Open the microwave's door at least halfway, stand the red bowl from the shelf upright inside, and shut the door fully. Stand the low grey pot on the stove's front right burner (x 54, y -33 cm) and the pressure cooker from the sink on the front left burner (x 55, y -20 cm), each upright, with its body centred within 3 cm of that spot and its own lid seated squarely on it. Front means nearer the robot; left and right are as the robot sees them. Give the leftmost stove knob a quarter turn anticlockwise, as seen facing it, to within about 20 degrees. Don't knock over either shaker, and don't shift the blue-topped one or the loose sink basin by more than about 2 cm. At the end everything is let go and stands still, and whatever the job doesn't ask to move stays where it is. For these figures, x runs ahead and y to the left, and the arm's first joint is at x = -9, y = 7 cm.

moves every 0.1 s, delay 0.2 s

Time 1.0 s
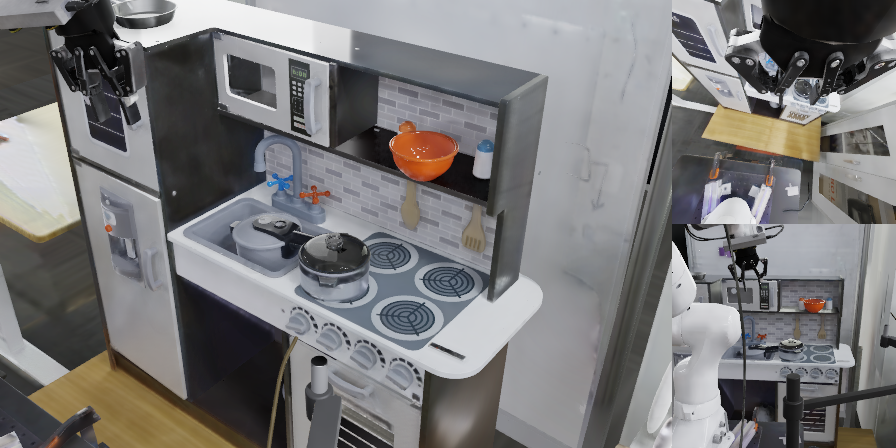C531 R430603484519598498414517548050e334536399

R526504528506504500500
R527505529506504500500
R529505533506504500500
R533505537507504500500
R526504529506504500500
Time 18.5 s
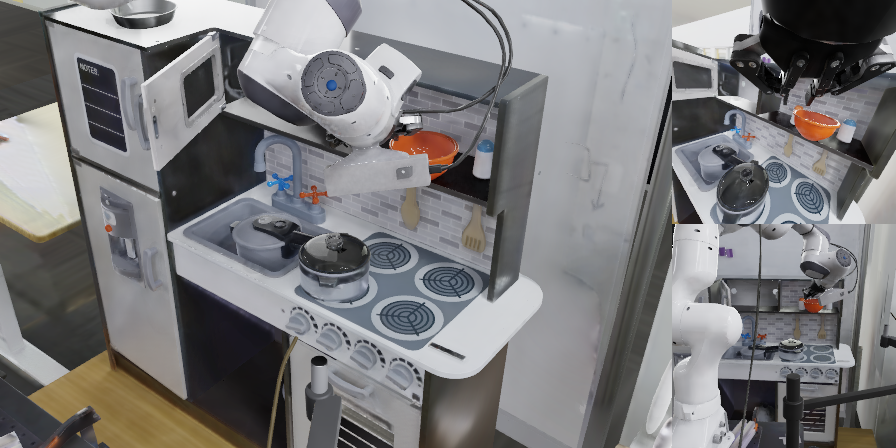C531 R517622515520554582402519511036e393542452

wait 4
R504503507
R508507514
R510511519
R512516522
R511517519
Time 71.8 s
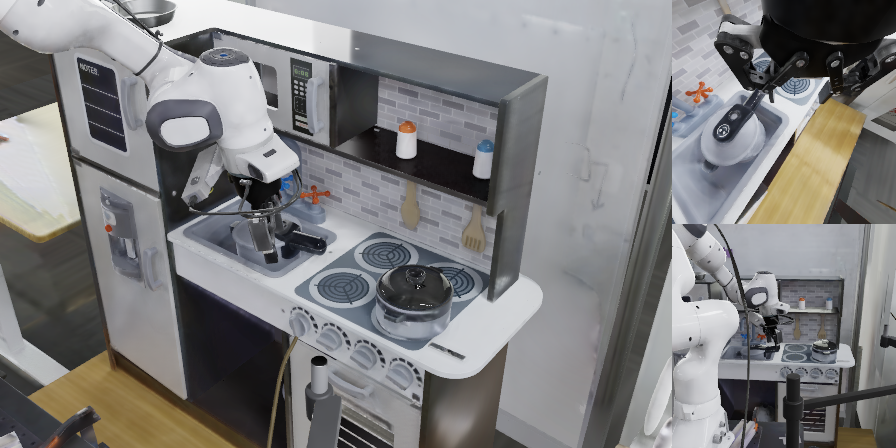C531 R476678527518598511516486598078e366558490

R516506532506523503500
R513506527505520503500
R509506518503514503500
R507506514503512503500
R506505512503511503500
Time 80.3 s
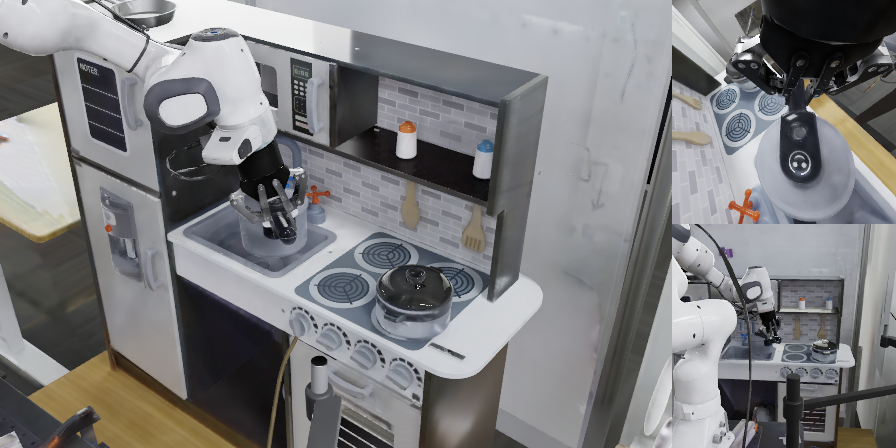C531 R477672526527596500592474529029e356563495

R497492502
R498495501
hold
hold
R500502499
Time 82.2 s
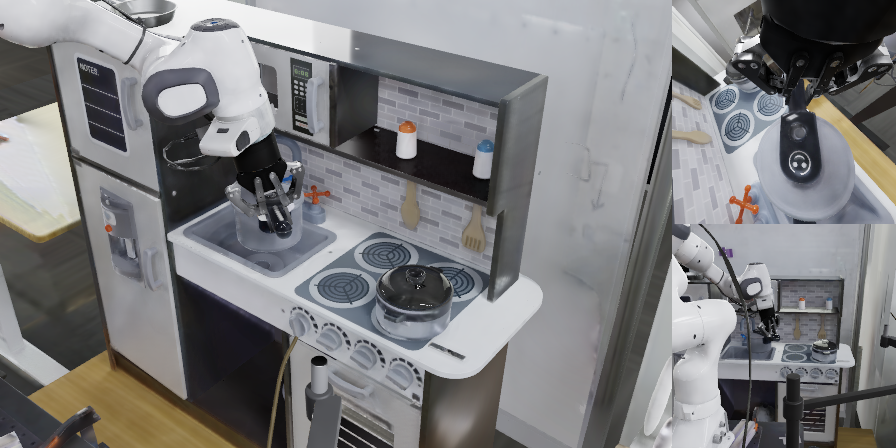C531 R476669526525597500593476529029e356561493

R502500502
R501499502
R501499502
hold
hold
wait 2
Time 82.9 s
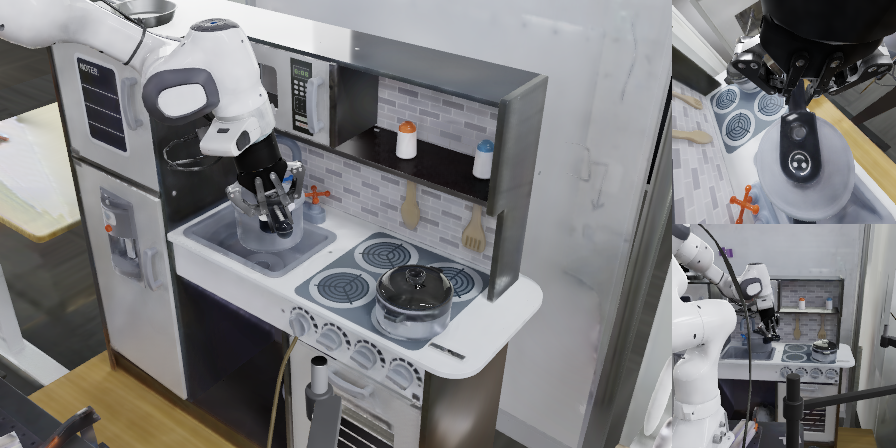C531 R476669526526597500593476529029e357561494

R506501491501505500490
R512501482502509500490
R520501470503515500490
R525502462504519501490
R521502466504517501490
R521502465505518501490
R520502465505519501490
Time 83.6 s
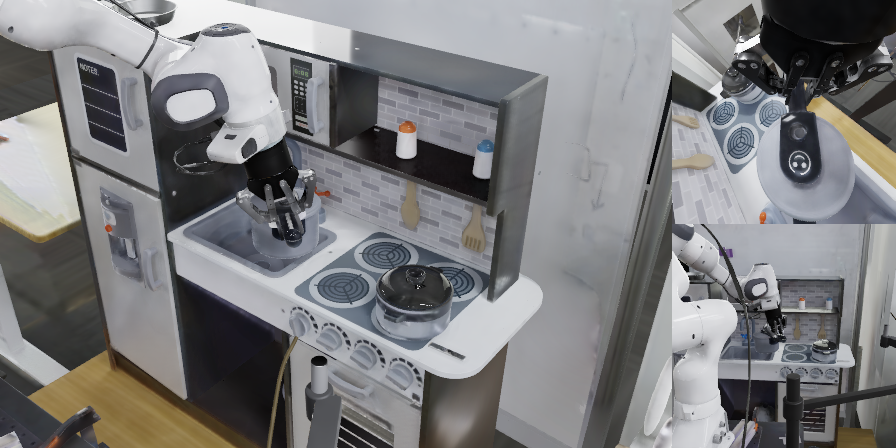C531 R483669517526597498596475514029e360561493

R515502471505517501490
R517502468505518501490
R516501469505518501490
R514501473504515501490
R512505477503512501490
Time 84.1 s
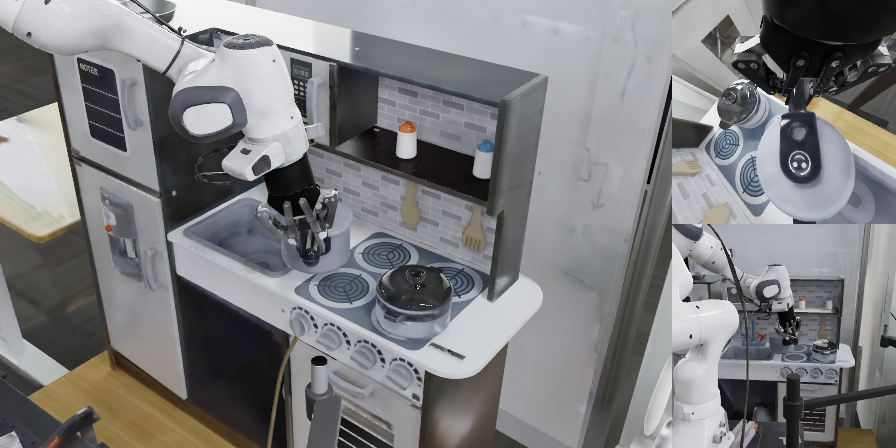C531 R491670505525597497596475491029e367562493

R510508483503509501490
R509510488502507501490
R507512493502505501490
R506512497502503500490
R505512499
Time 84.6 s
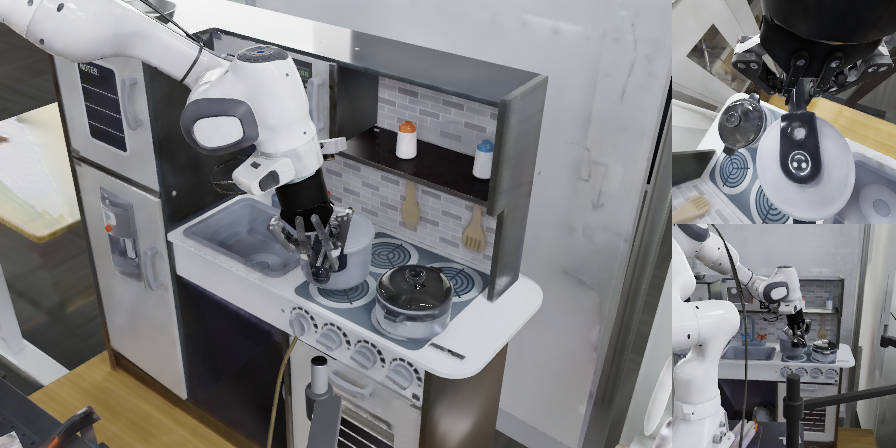C531 R496673497524597496595475480029e371563493

R505510500
R504510501
R504510501
R504510501
R504507501
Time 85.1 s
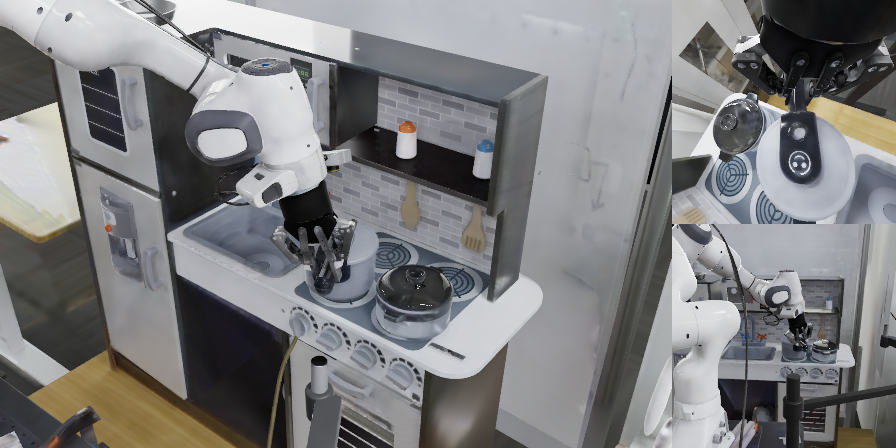C531 R496676496524597496594476478029e373565494

R503504501
R503502501
R502500502
R502500501
R502501501
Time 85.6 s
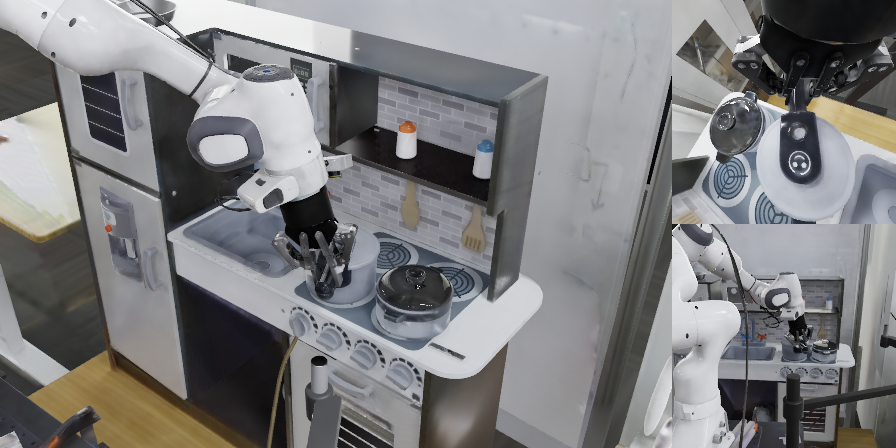C531 R497678496524597496594475478029e374566494

R502501501
hold
hold
hold
hold
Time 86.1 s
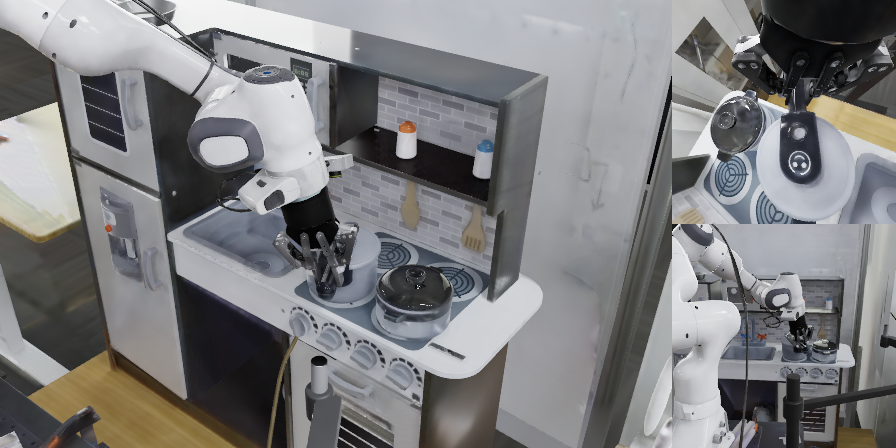C531 R497678496525597498594475478029e374566494

hold
R500501500499500501490
R500502499
R500502499
R499502499
R498502499
R498502499
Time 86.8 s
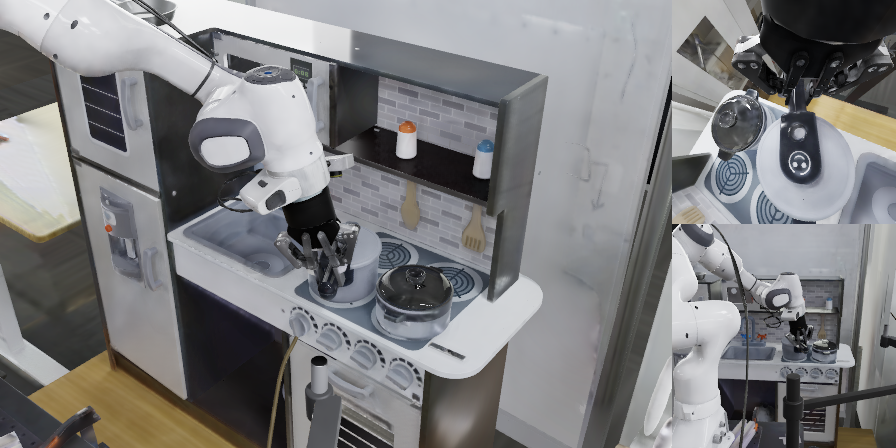C531 R498678497525597497594475478029e375566494

R498502499
R498502499
R498502499
R498502499
R498502499
R498502499
R497502499
R497502499
R497502498
R497502498
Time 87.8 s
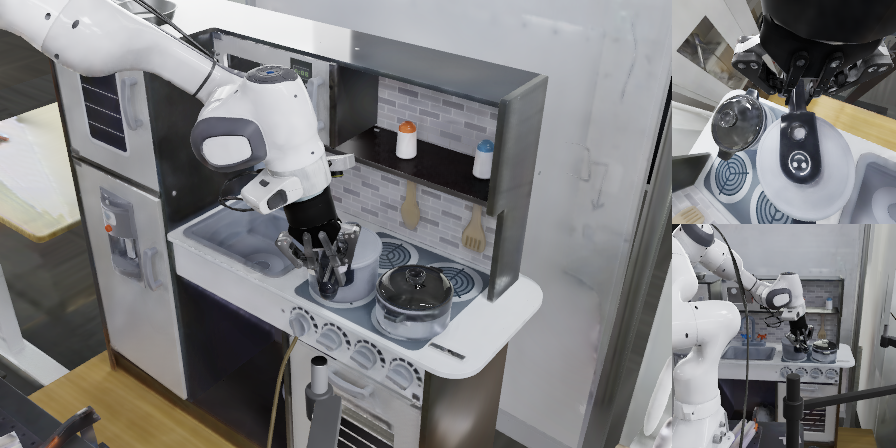C531 R498678497524597497595476479029e375566494

R497502498
R498502498499500500540
R498502498499500500540
R498502498499500500540
R500499499499501499534
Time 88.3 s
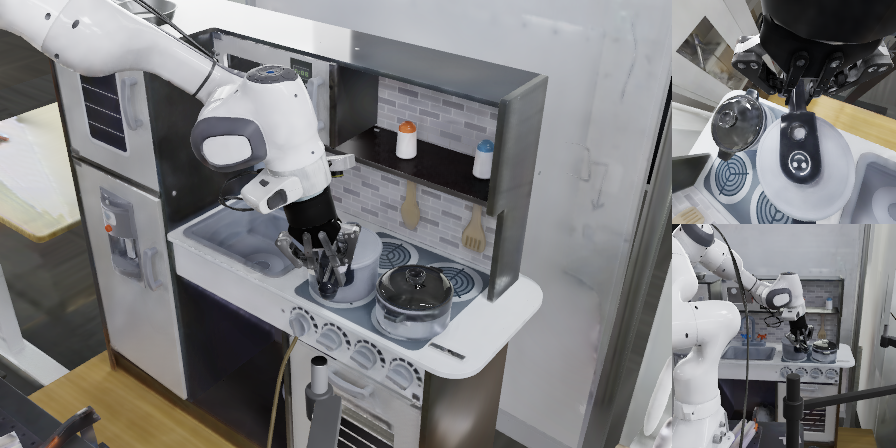C531 R497679496523597497595476479038e375567494

R502496501500501499524
R503494502501500499516
R503493503501500499507
R503493503
R502494502
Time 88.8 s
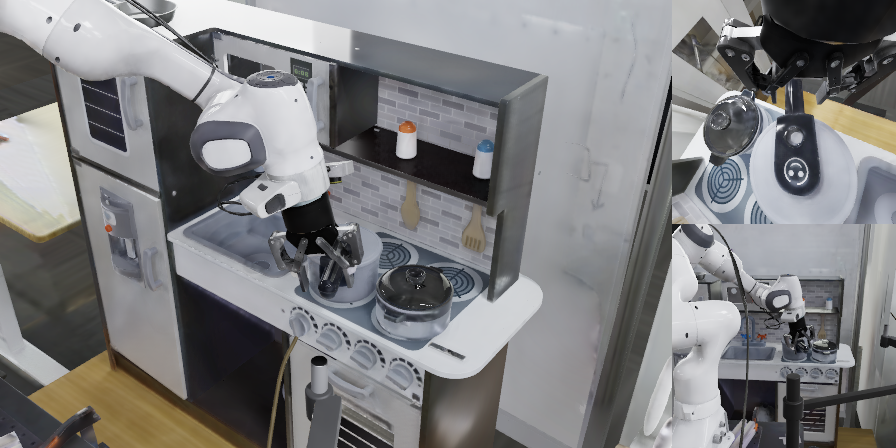C531 R497680496523597495595477478071e375567495

R500496502
R499498502
R498499501
R498499501
hold
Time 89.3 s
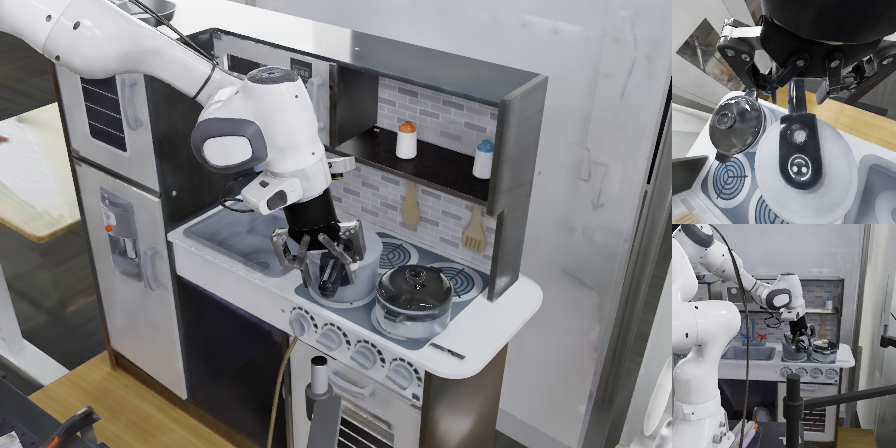C531 R497679496524597496595476478071e375567495

R497492500
R495485500
R492477499
R488473499
R483470497
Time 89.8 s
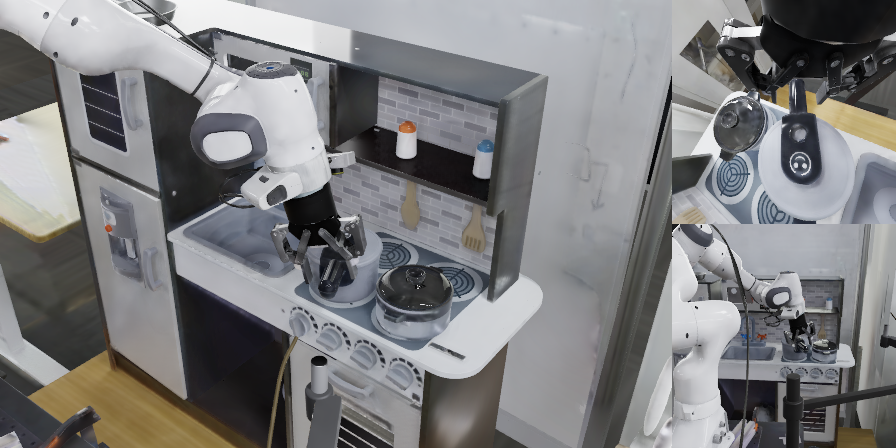C531 R498675497525597495594474479071e373565494

R479467494
R475461491
R471456489
R476468492
R482483497
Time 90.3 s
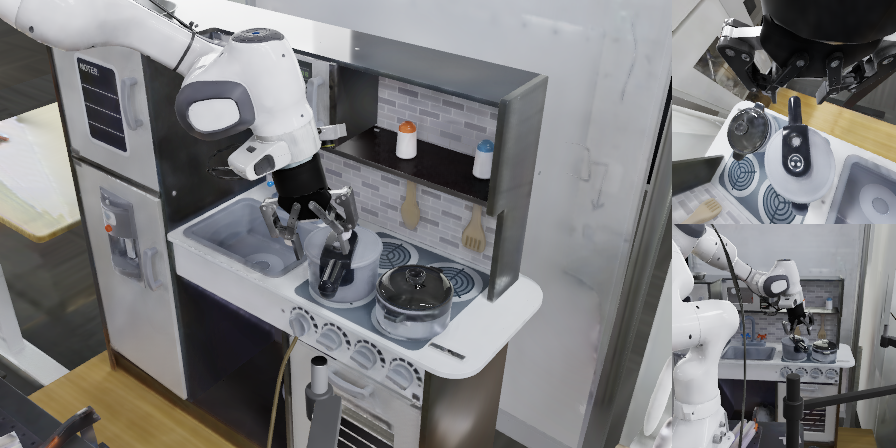C531 R493661494526597494594474479071e367558490

R489495499
R494500499
R498500500
R499499501
R499498502
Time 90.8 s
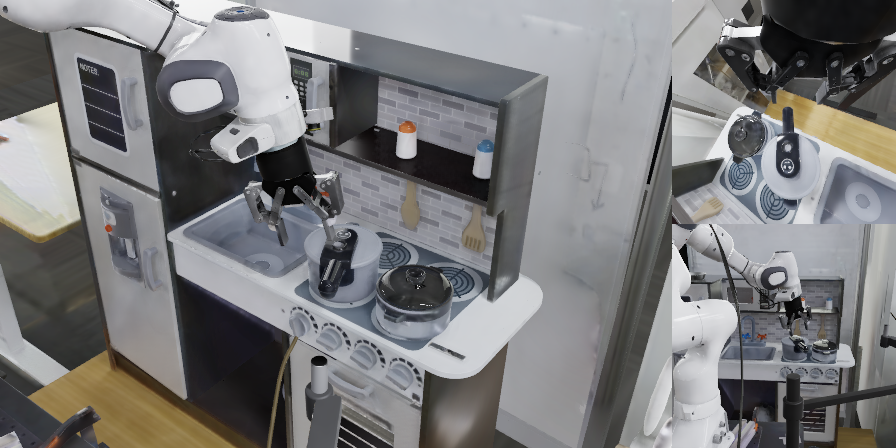C531 R489657493524597496595476478071e362553487

R499498502
R500498501
hold
hold
hold
hold
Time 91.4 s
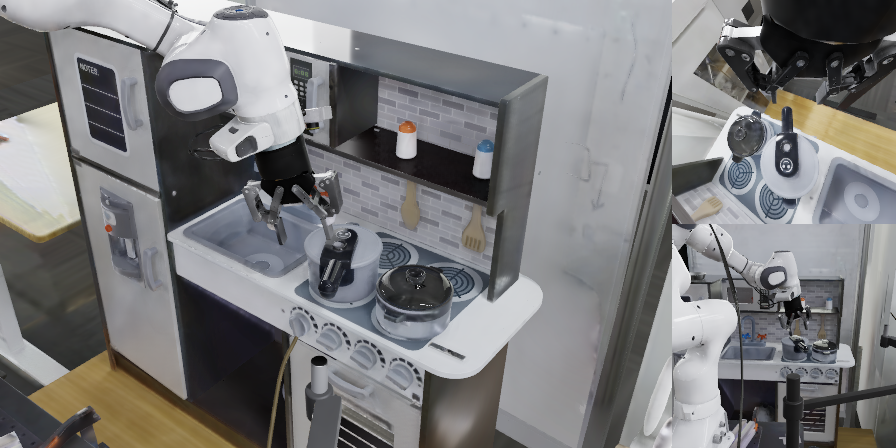C531 R488656493524597496595476478071e362553487

hold
hold
hold
hold
hold
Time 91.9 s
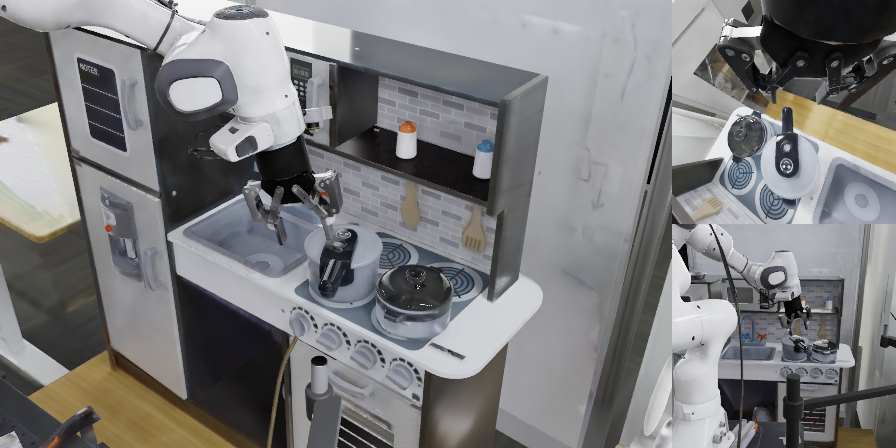C531 R488656493524597496595476478071e362553487

hold
hold
hold
hold
hold
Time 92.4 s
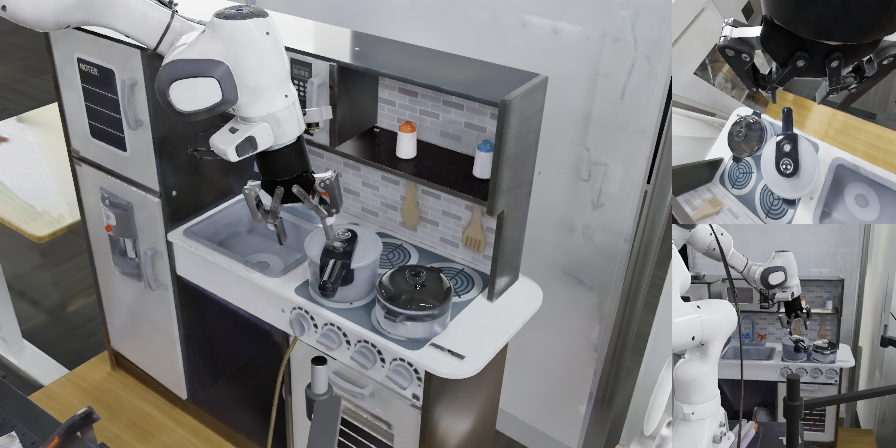C531 R488656493524597496595476478071e362553487

done
